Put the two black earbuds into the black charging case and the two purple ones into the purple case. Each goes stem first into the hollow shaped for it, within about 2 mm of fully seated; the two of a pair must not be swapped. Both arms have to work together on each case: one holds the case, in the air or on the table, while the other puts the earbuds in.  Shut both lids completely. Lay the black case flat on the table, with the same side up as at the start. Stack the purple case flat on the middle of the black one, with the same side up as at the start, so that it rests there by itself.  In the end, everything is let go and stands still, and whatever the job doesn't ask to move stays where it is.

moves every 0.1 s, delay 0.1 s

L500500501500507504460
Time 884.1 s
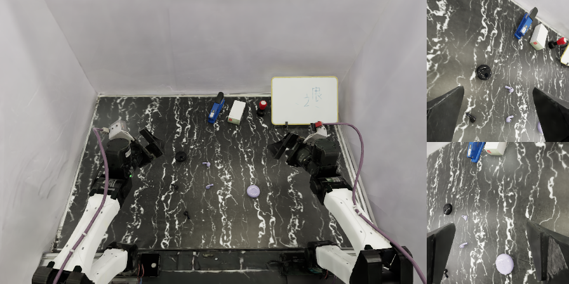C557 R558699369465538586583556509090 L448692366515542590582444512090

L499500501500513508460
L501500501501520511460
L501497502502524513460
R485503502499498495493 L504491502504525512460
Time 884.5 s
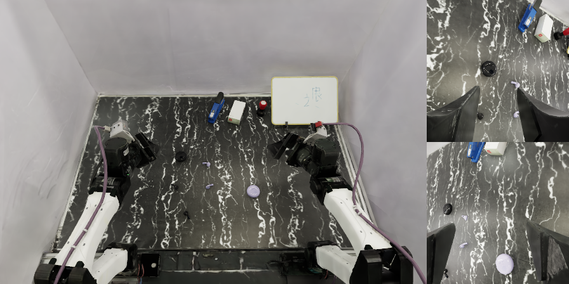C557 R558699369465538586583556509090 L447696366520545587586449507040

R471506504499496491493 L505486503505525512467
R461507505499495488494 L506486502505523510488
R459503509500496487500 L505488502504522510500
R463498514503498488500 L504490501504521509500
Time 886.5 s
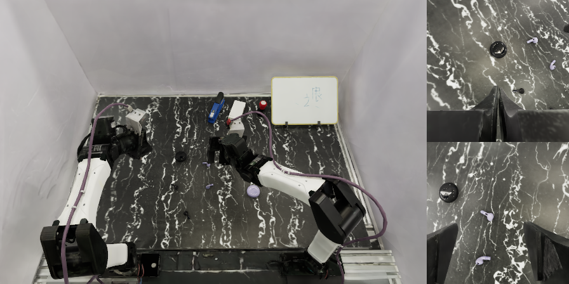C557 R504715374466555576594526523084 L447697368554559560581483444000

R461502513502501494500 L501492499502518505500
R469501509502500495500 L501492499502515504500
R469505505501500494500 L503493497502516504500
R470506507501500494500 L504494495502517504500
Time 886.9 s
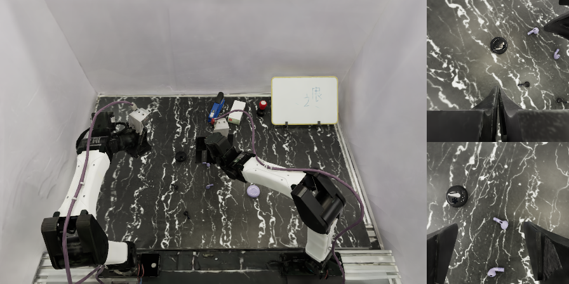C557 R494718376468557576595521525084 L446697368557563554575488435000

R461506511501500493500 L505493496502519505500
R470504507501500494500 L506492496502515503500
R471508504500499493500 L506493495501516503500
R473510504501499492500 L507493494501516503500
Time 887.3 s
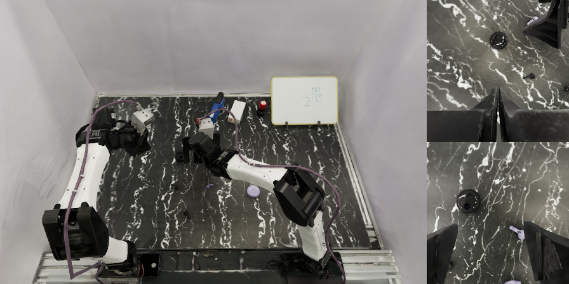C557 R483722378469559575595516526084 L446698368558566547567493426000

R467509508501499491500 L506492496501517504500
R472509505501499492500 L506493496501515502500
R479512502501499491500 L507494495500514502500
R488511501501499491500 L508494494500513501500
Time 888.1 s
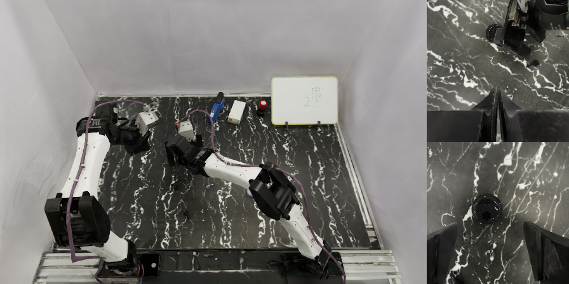C557 R470730380473563573595506530084 L445698367560572536552499415000

R493503502502499494500 L506493497500507499500
R493501502502499495500 L507493497500507499500
R493502502502499495500 L507493497500507499500
R494502501502499495500 L506493497500506499500
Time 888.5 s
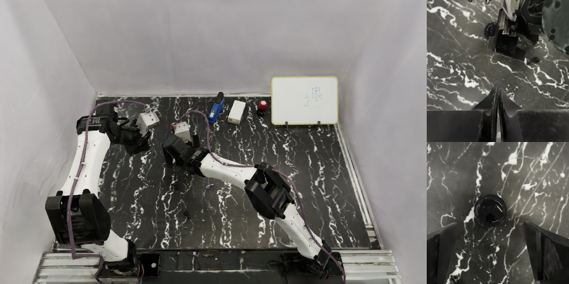C557 R468733380474564572595503531084 L445698367560573533548500412000

R495500502502499496500 L506493497500505499500
R497497502502500497500 L505493497500504498500
R499495502502500497500 L505493498500504498500
R499494502503500498500 L505493499500503498500
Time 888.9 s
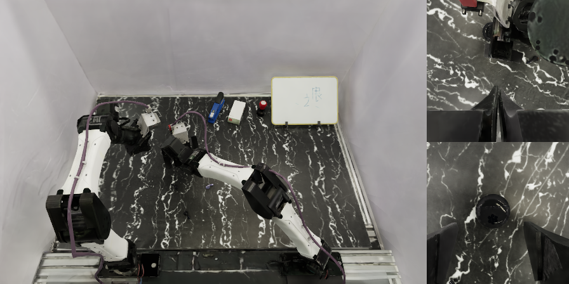C557 R467734380475565571595502532084 L446698367560573532546501411000

R498494502503500498500 L505494499500502498500
R499495502503500498500 L505496498
R498495502 L504498498
R498497501 L503498499
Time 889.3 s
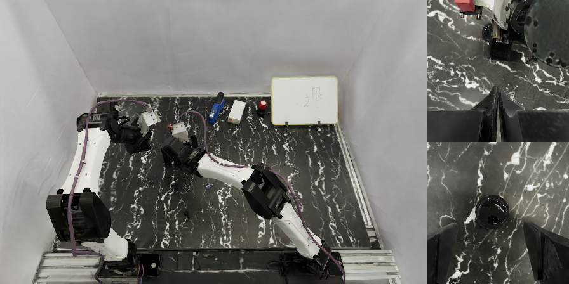C557 R466734381476565572595500532084 L446697367561573530544500410000

L502498500
hold
R501502500
hold
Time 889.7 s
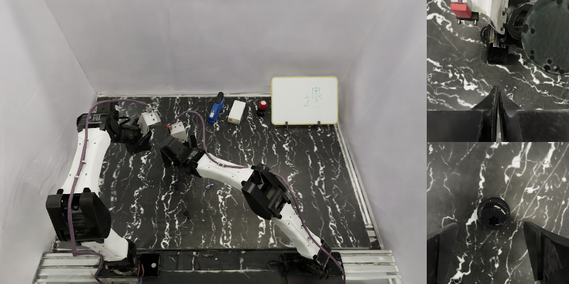C557 R466733381476564573595499532084 L447696366562572530544500410000

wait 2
R500505506
R500508512500501500500
R499509513
R499511511
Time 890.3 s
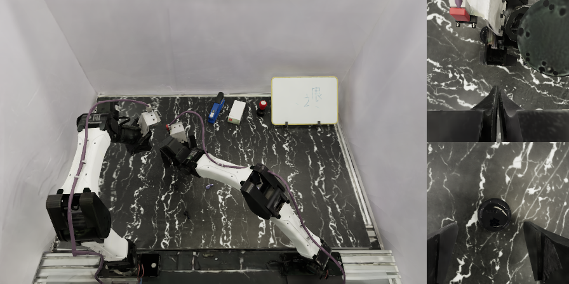C557 R465734382476564573595499532084 L447696366562572530544500410000

R502510510
R502507510
R502506511
R502506511
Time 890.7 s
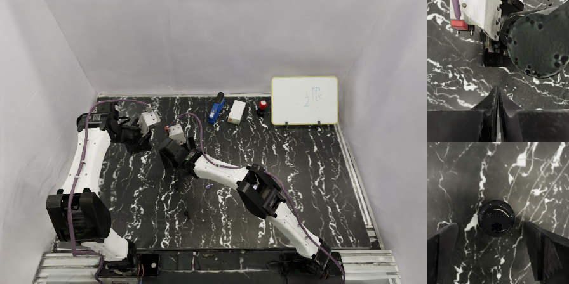C557 R464738382477565573595497532084 L447696366562572530544500410000

R502504511500502503500
R501504510501501503500
R501504510501501503500
R501501509501501503500
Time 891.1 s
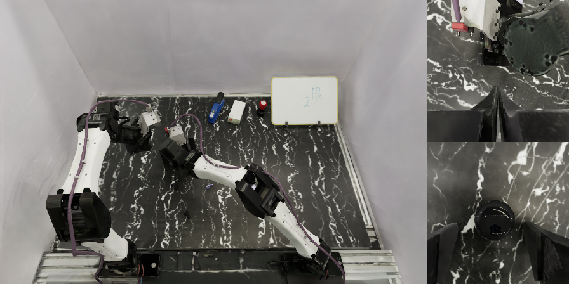C557 R465741383478565573595497532084 L447696366562572530544500410000

R502501508501501503500
R502501508
R503501508
R504502507
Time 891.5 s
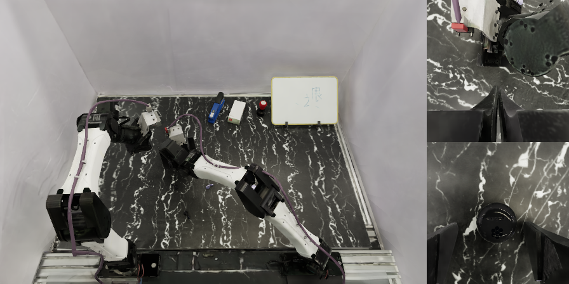C557 R464741383477564573595497532084 L447696367562572530544500410000

R504502507
R504503506
R503504503
R502504500
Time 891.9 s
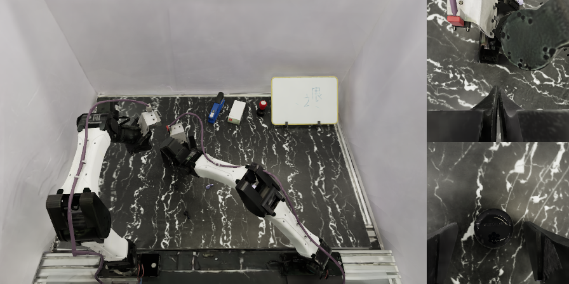C557 R465740385477563574595499531084 L447696367562572530544500410000

R500504497
R498503496
R499501497
R498500498
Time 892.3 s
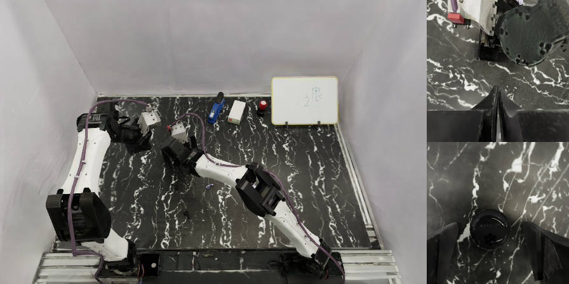C557 R465741385477564574595499531084 L447696367562572530544500410000

R499500498
R499499499
R499499498
R499499499
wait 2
R499499499500500500460
R500499499500500500460
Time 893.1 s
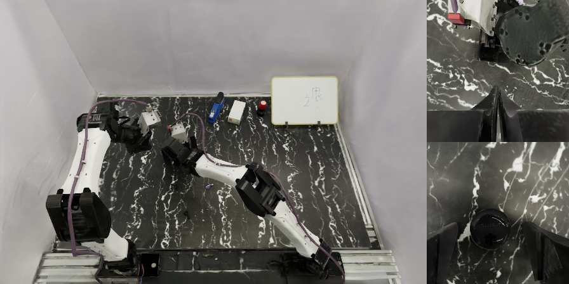C557 R465741385477564573595499531078 L447696367562572530544500410000

R500499500500500500465
R500499500500500500489
R500499500500500500489
R500499500500500500489
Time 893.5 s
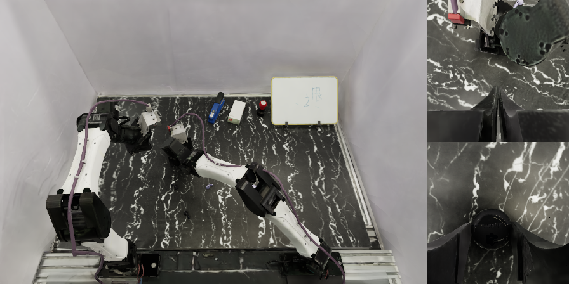C557 R465741385477564573595499531049 L447696367562572530544500410000

R501490500502495503490
R502480501505489506490
R503474500507483509490
R504468501508479511490
R503463506510477513490
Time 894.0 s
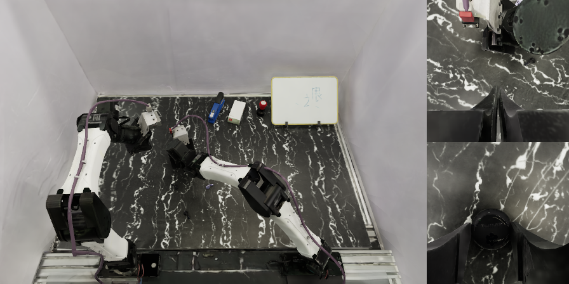C557 R466741383468561572592502539049 L447696367562572530544500410000

R501457510512476516490
R500453512514476517490
R498448512516475519490
R497444511517475520490
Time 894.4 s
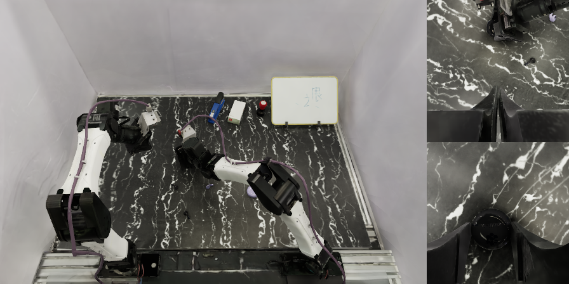C557 R471740383450556566582508557049 L447696367562572530544500410000

R495440510518474521490
R495438510518475521490 L512501508500506500500
R495438509518476521490 L525502515500512500500
R494443506517479518490 L529503518500514500500
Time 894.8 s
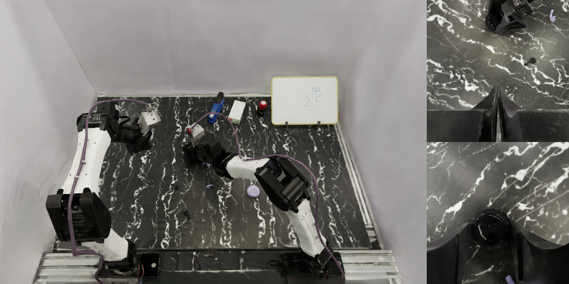C557 R474737385431544557568513572049 L448695368563572530542501409000

R495447504516480516490 L534511519498515500500
R496449502515481515490 L534515517496513500500
R498451502515481515490 L537513519497513499500
R502455503514482515490 L540514520497513499500
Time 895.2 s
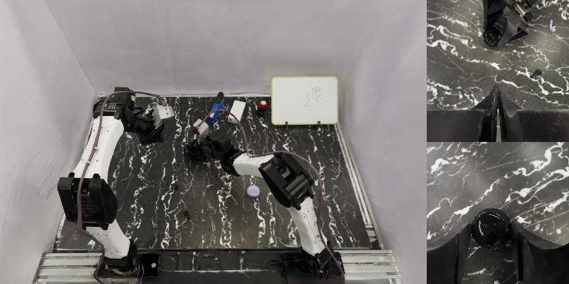C557 R474731387418532548554515583049 L458696375565572523530503405000

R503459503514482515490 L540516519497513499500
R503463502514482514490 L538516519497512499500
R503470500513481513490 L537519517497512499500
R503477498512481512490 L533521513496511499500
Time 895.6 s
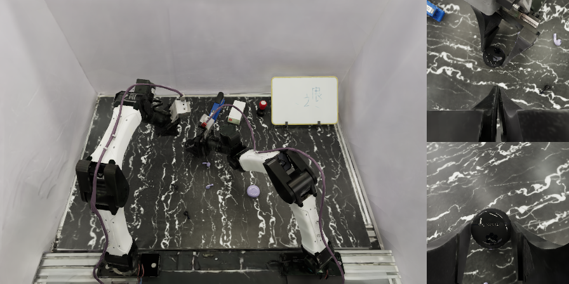C557 R475723388409518538541513590046 L470699383567572515519503402000

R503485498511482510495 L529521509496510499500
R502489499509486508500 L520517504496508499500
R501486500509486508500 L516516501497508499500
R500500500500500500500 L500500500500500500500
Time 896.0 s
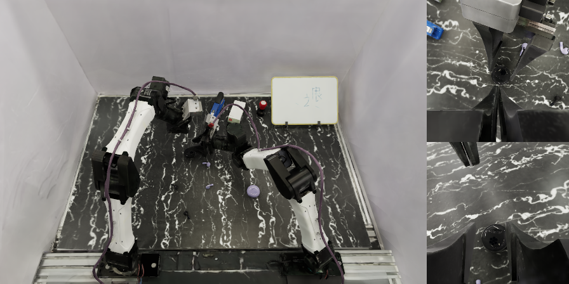C557 R477723388404510526527511596038 L478703388568573510511503401000

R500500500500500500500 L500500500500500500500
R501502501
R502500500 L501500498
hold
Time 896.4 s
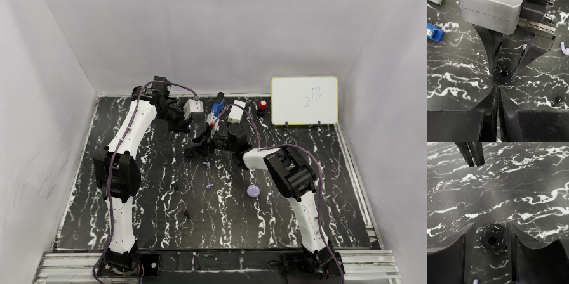C557 R477723388404509525526511596038 L479703388568573509510503401000

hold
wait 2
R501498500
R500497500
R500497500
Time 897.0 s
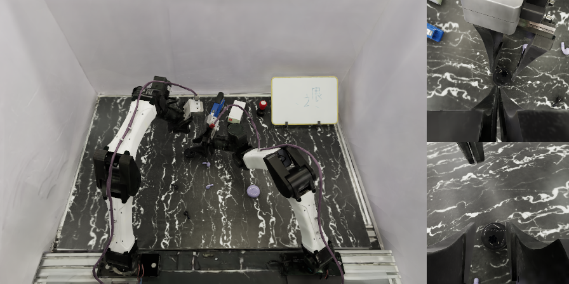C557 R478724388404509525526511596038 L479703388568573509510503401000

R500497500
R499497500500501496540 L489497489499501500500
R498498499499502491540 L478494479499502499500
R497497499498503487535 L469491469498503499500
R496489499501502490508 L472490475499503499500
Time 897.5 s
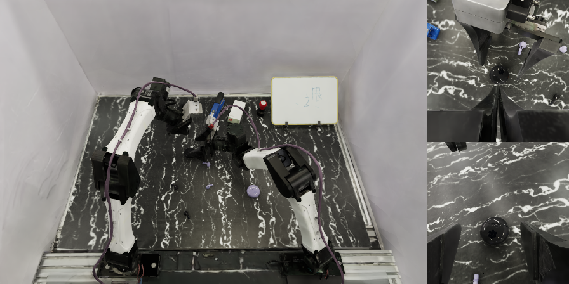C557 R478727387405515526528513595077 L476703385567573508510502401000

R493483500502502490505 L474489474499504498500
R492481503503502490500 L476492470498506497500
R493482504503503488500 L472495463496506497500
R494484503503504487500 L468492461496506497500
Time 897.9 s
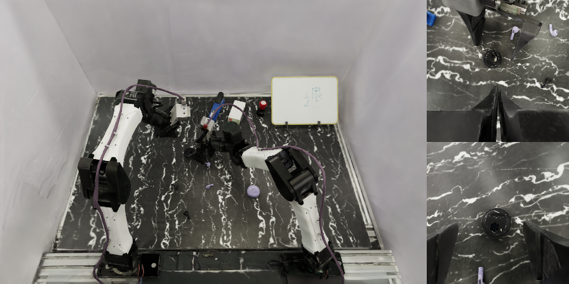C557 R478729386408528528532513594083 L467699379567574509509504400000

R495485502502503487500 L471490463497506497500
R495486502502503488500 L477492466496507496500
R496485503503502490500 L483496469496507496500
R497485503503502492500 L488499474495506496500
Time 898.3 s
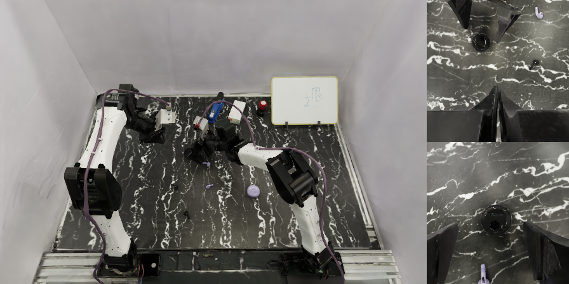C557 R477730386414541530536510593083 L457696371567574507506504400000

R496487503502503489500 L494501480495505496500
R494487503502503486500 L499500486496504496500
R493485503503502488500 L502500489497503496500
R494492502502502490500 L503500491497502496500
